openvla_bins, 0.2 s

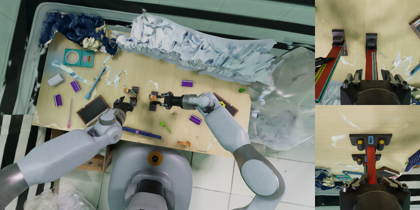R -27 -31 877, -85 -9 52, -15 99 -7, 20. L -149 -37 832, 9 -44 89, -99 -14 3, 48. Camera 987, -1 -6 -100

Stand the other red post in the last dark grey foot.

129 127 128 128 128 128 0 128 128 128 128 128 128 120
